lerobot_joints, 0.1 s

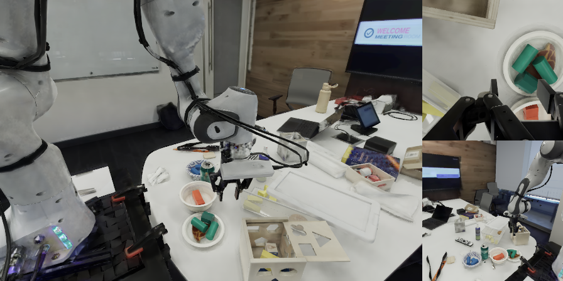R joints -20 23 6 -142 -6 161 -79, 444 -94 173, -5 2 -100, -94 34 5, 49. Camera 133 -493 636, 46 76 -46, 85 -52 0
{"j1.pos": -19.9, "j2.pos": 23.0, "j3.pos": 6.2, "j4.pos": -141.6, "j5.pos": -5.8, "j6.pos": 161.0, "j7.pos": -79.5, "grip.pos": 56}

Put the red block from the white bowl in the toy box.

{"j1.pos": -14.4, "j2.pos": 22.1, "j3.pos": 6.1, "j4.pos": -145.7, "j5.pos": -7.6, "j6.pos": 165.7, "j7.pos": -73.8, "grip.pos": 57}
